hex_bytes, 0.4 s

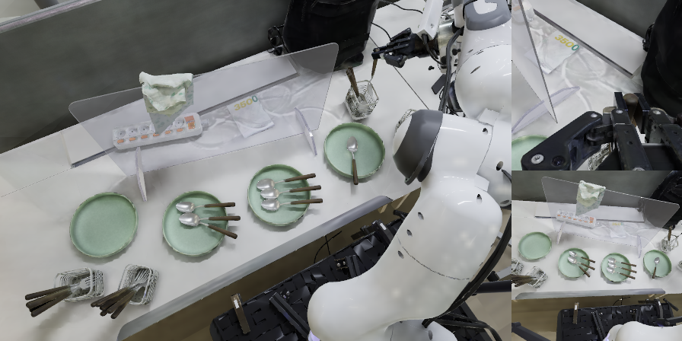R 357 746 681, -72 62 30, 39 1 92, 15. Camera 1039, 0 92 38, 100 0 0

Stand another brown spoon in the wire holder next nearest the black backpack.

6857FA8FD8097FC804FF4
